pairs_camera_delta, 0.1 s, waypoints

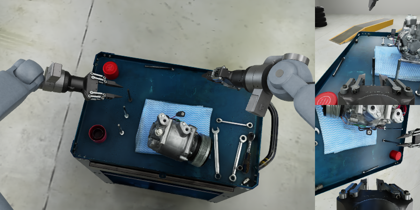R 149 -83 1041, -53 -10 84, -78 -33 -53, 21. L -127 -45 1165, 90 15 40, -3 95 -30, 33. Camera 1160, 0 -33 -94

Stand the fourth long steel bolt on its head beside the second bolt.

R: position x=+0 y=+0 z=+0 rotation rx=+0.1 ry=-0.2 rz=+0.1 grip=+1 | L: position x=-4 y=-13 z=+5 rotation rx=+2.1 ry=-2.5 rz=+0.3
